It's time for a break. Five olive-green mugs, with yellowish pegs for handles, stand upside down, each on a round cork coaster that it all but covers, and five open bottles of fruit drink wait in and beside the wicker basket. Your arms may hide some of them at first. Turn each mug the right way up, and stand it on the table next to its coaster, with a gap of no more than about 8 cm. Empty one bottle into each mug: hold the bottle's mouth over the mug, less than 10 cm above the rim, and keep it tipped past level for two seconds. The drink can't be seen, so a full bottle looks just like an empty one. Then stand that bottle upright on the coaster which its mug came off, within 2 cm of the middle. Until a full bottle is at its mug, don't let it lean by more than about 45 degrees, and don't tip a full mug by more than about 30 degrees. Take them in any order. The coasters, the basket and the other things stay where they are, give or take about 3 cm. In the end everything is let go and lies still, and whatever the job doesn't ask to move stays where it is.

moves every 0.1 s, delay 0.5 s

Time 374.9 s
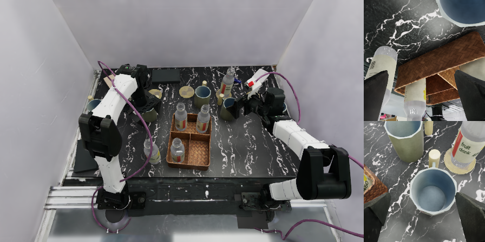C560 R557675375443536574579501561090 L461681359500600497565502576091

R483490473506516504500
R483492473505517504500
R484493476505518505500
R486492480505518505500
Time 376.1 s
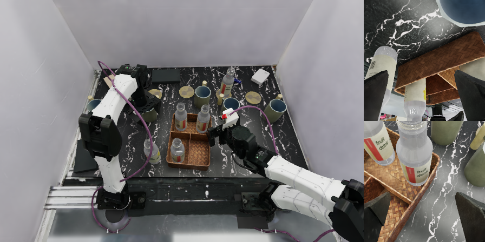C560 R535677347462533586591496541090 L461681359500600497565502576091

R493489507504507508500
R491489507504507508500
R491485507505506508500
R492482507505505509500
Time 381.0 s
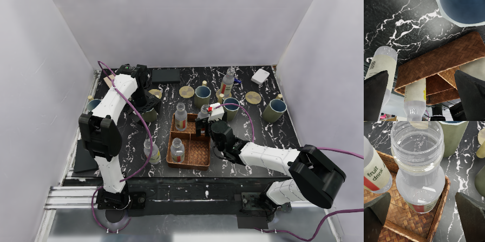C560 R525684361472530591595499530090 L461681359500600497565502576091

R494491508503499503500
R494491508503499503500
R495492507503499502500
R496495504
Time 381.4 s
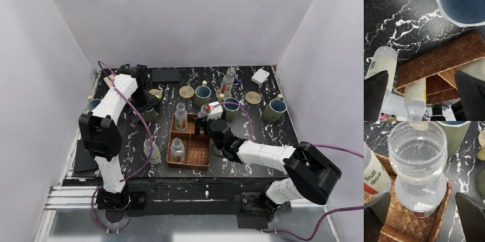C560 R524685362472531591595499530090 L461681359500600497565502576091

R498499501
hold
hold
hold
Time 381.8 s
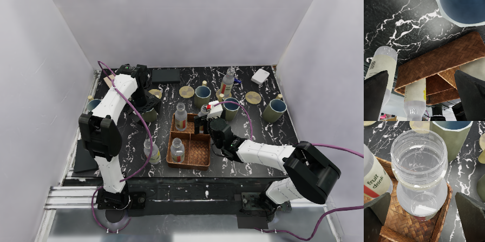C560 R523683364471528591595500530090 L461681359500600497565502576091

R501501499499500500460
R501501499499500500460
R501501499499500500460
R501501499499500500460
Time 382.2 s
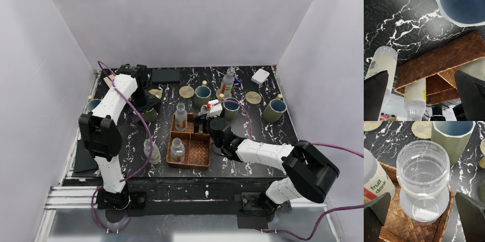C560 R522682364470527592595500531090 L461681359500600497565502576091

R501501499499500500460
R501501499499500500460
R501489499
R501476499
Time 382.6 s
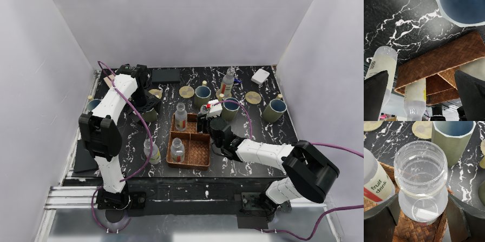C560 R522682364470527592595500531059 L461681359500600497565502576091

R501462499
R501448499
R501441500
R502442499
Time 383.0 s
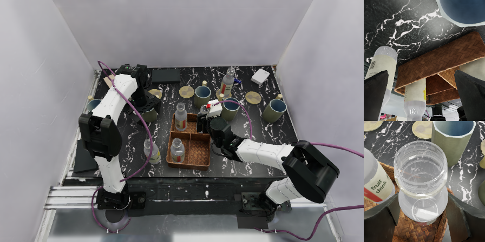C560 R522682364470527591595500531059 L461681359500600497565502576091

R504449498
R505453497
R512456498500504499490
R520456500501508500490
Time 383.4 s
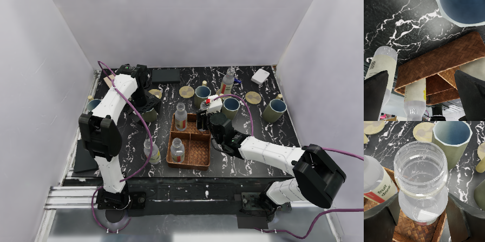C560 R522671365470528591595500531059 L461681359500600497565502576091

R532462503502512501490
R542465507503516502490
R550470510505520503490
R552472511506521503490
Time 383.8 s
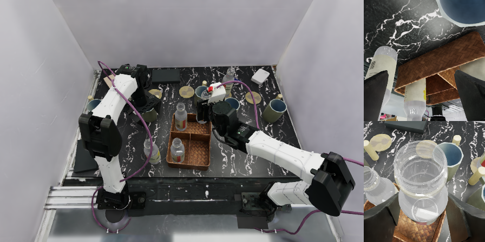C560 R521656365470527591595500531059 L461681359500600497565502576091

R552474511507522504490
R552475512507522504490
R552476512508523505490
R552478512508523506490
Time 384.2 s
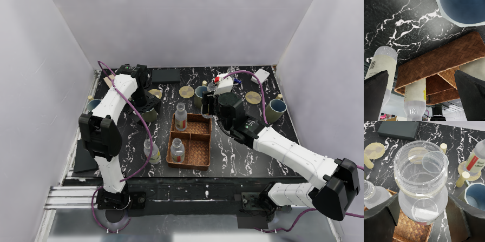C560 R530648368479527594598499522059 L461681359500600497565502576091

R552480512508523506490
R552481513509524507490
R552483513510525508490
R550485514510525508490
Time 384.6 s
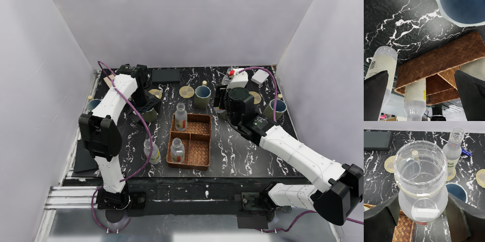C560 R544645372497524597600499503059 L461681359500600497565502576091

R549491516510526509490
R547498518508527509490
R545505519507528511490
R543507519507528512490
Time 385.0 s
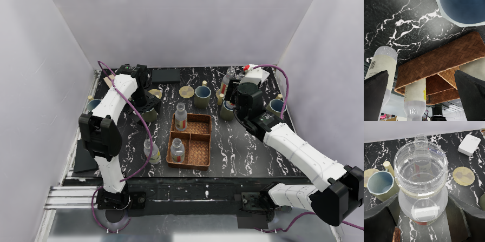C560 R559644376517521596598501482059 L461681359500600497565502576091

R541510518507528514490
R539514517507529515490
R535522515505529516490
R531530513503528516490
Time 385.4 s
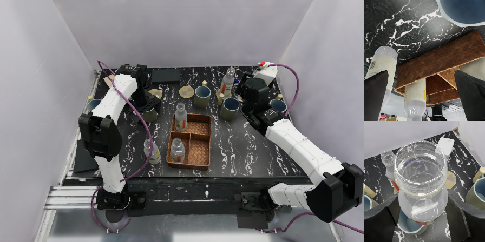C560 R573645381538520590591507460059 L461681359500600497565502576091

R527536511501527517490
R524537508500525517490
R519527503500520513490
R517524501500517511490
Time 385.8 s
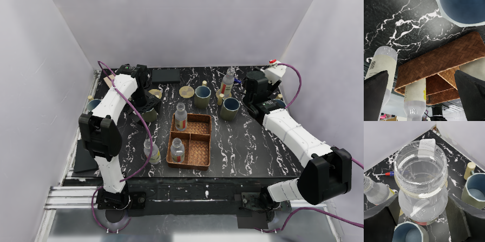C560 R584650388556523579577519440059 L461681359500600497565502576091

R515519499500514509490
R514517501500512508490
R513517502500511507490
R509513500499508505490
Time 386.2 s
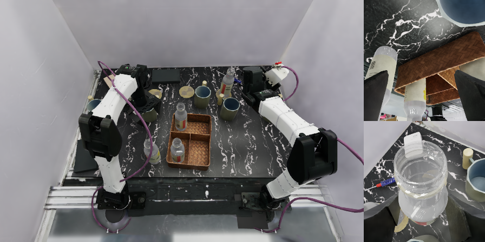C560 R590662393566535566559530425059 L461681359500600497565502576091

R507510501500506503490
R507507501500504502490
R509505501500504502490
R510506502500504502490
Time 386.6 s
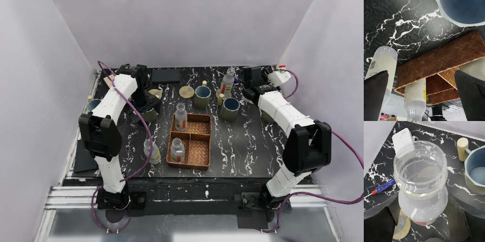C560 R594667394570541559548534419059 L461681359500600497565502576091

R510506503500504501490
R508505503499504501490
R506504502
R504501501
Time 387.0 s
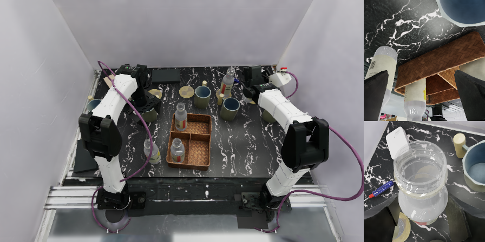C560 R596670395570544556544535418059 L461681359500600497565502576091

R503501498
R502501498
R502500498
R502500498
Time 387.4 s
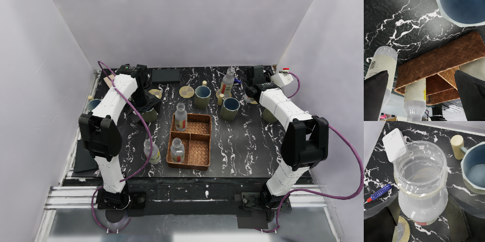C560 R598671396570545555542536416059 L461681359500600497565502576091

R502500498
R502501498
R502501499
R502500499
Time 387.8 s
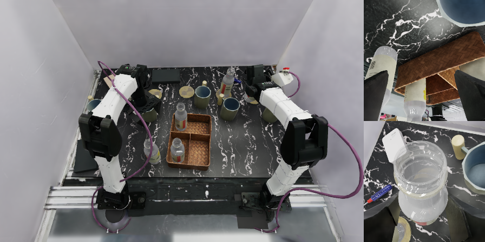C560 R598671396570546554541536416059 L461681359500600497565502576091

R502499499
R502497499
R502497499
R501498500
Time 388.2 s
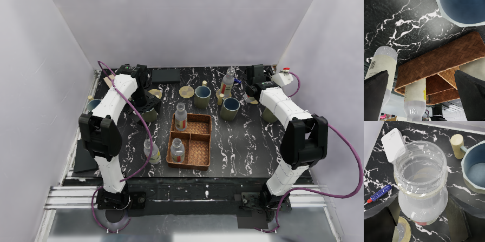C560 R598672396571546554540536416059 L461681359500600497565502576091

R501498500
hold
hold
hold
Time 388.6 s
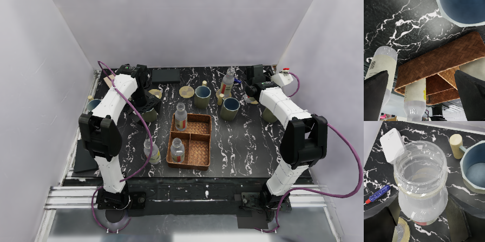C560 R598672396571546553540535415059 L461681359500600497565502576091

R501505499504499506490
R503511498508499512490
R504517497512499518490
R504521495515498523490
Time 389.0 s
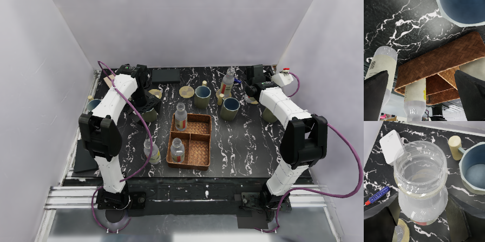C560 R599672396572546553540535415059 L461681359500600497565502576091

R498513498518498526490
R493503502521497528490
R488494506522496529490
R486492506522495529490
R485491506521495529490
R484491505521495529490
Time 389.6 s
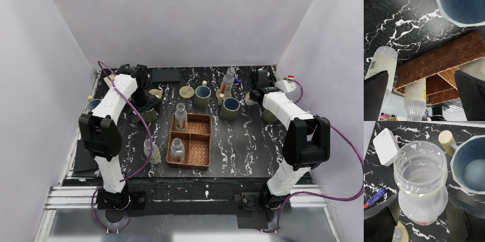C560 R603680393567552553531545416059 L461681359500600497565502576091

R484490505521495529490
R485489504521495530490
R486486504521495529490
R486484504521495529490
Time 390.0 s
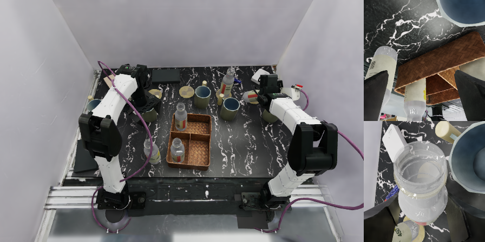C560 R603679394556556561518564425059 L461681359500600497565502576091

R485481503522495529490
R484480503522494529490
R485478502523494529490
R486476502523494528490
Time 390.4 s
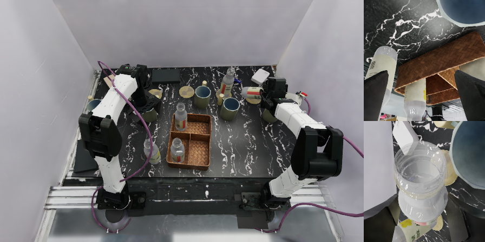C560 R603679394543558569500576435059 L461681359500600497565502576091

R487474501523494528490
R487472500523494528490
R487471499522494526490
R487471498521494523490
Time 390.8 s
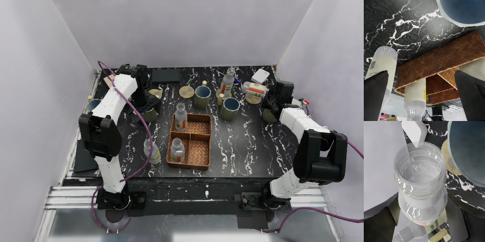C560 R603678395531556576481583447059 L461681359500600497565502576091

R486474498517493517490
R486477498514493511490
R486480498511493507490
R487483497509493504490
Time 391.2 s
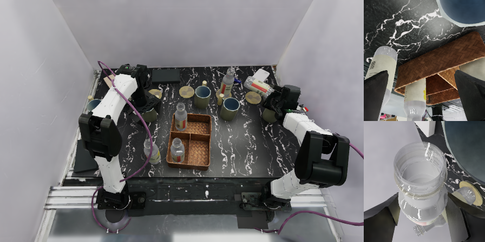C560 R604676395521551584460583460059 L461681359500600497565502576091

R488486496508493503490
R488488495507494503490
R489488496506494502490
R492489498505496501490
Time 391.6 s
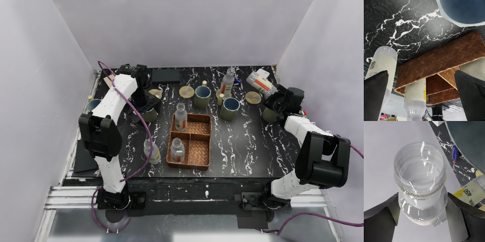C560 R604673395516545588451581467059 L461681359500600497565502576091

R495492501504497501490
R498498500
R500503500
R501505500
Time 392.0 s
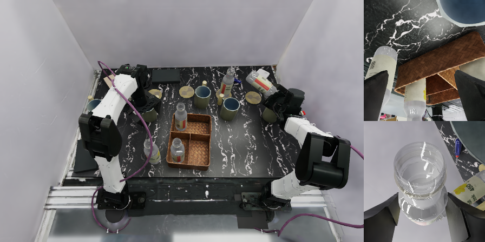C560 R602672394513543590450581469059 L461681359500600497565502576091

R502505500
R501505500
R501504500
R501504500
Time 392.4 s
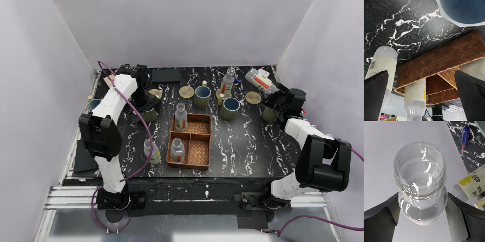C560 R601669394509538592450582471059 L461681359500600497565502576091

R501504500
R501504500
R501504500
R500504500
R500504500
R500504500
R500504500
R500504500
R500504500
R500503500
R500503500
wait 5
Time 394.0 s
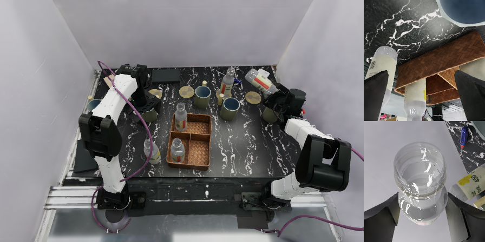C560 R601669394509539592450581470059 L461681359500600497565502576091

R501498505497501492490
R502497509494501485490
R503494512491502478490
R503487515491501474490
R503482514491500471490
R504485511490500470490
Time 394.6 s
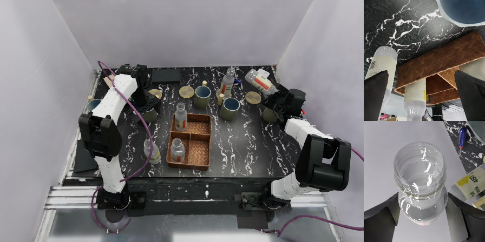C560 R601670394510540591450581470059 L461681359500600497565502576091

R506489509489500470490
R506492509488500469490
R506491509488499469490
R506490509488499469490
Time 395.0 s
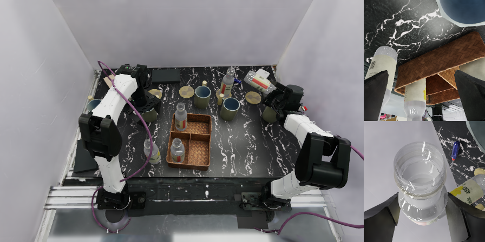C560 R602670397518545587464586463059 L461681359500600497565502576091

R506488509488498469490
R506487509488498469490
R506487509488498470490
R506488509488498470490
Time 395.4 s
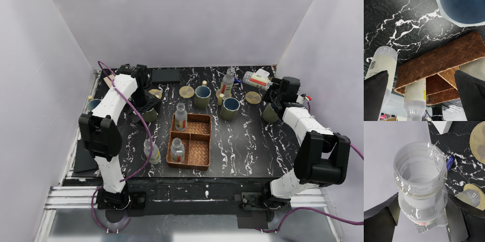C560 R602669400529548582487587453059 L461681359500600497565502576091

R506489509487497470490
R506488509487497470490
R506488509487497470490
R505488509487497470490
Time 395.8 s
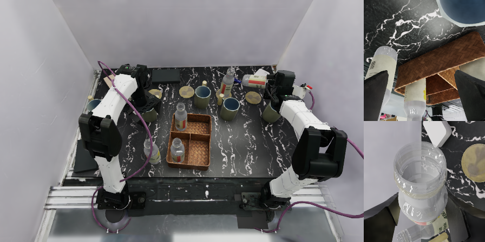C560 R603668403539549578510582444059 L461681359500600497565502576091

R505488509487497469490
R505488509487497469490
R505488509487497469490
R505488509487497470490
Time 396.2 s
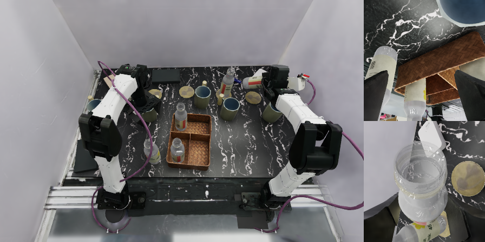C560 R603668406548547574531570435059 L461681359500600497565502576091

R504487511487497470490
R503487512488498470490
R502488512489498470490
R502489512489498470490
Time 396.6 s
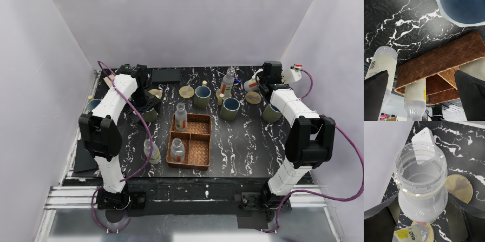C560 R603669408555544571550551430059 L461681359500600497565502576091

R503491511492498473490
R503491511494499477490
R503490509497500481490
R503489507499501486490
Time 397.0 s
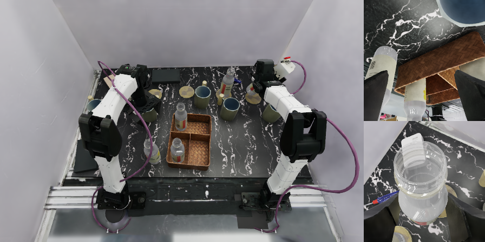C560 R603671411562540568563526427059 L461681359500600497565502576091

R502489505501501490490
R501491503502502493490
R501494502503502495490
R501499501502502496490
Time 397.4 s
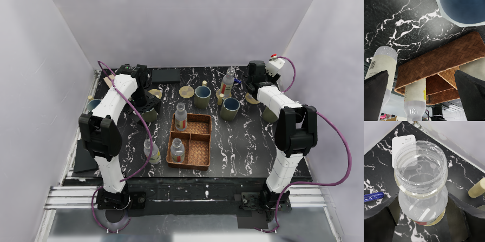C560 R603675414566534567570505428059 L461681359500600497565502576091

R500504500501501496490
R500504498500501497490
R500503498499501497490
R500500499500502497490
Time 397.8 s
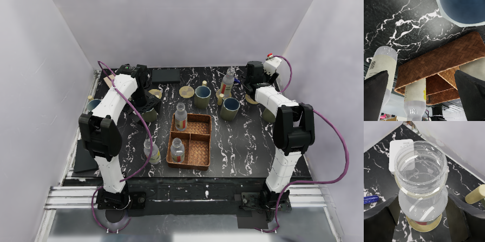C560 R603675415568530567570501428059 L461681359500600497565502576091

R500498499500502497490
R500498499500502497490
R500497499500501497490
R499496499
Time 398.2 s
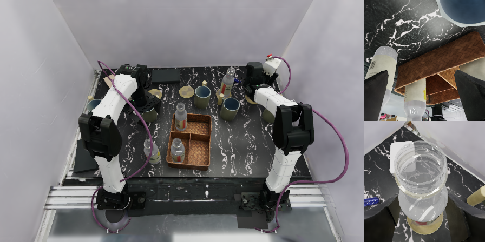C560 R603676415568529567570501428059 L461681359500600497565502576091

R499497499
R500498499
hold
hold
